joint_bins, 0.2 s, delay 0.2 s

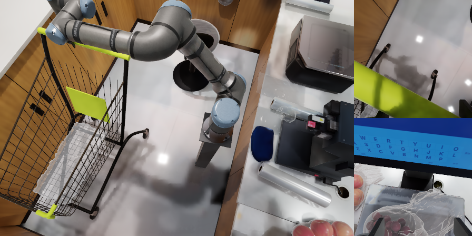R joints -71 -54 -112 -76 81 16, 380 -385 411, 48 1 -88, 1 -100 0, 87. L joints 83 -134 -51 -84 90 59, -765 561 163, 0 1 -100, 92 40 0, 88. Camera -113 -96 1048, -9 39 -92, 97 23 0

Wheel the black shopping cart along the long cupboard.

128 128 128 128 128 128 254 131 126 131 126 128 131 255
